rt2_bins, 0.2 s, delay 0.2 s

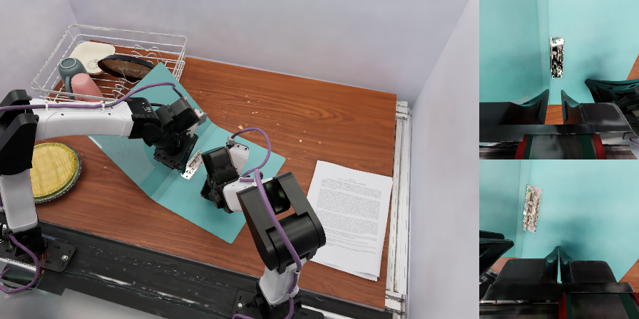R 271 -67 19, 57 35 -75, 5 -92 -39, 0. L 292 28 71, 38 -11 -92, -24 -97 2, 26. Camera -241 -282 945, 56 15 -82, 26 -97 0

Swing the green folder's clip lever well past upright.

0 128 128 128 128 128 128 255 128 128 127 128 128 128 181
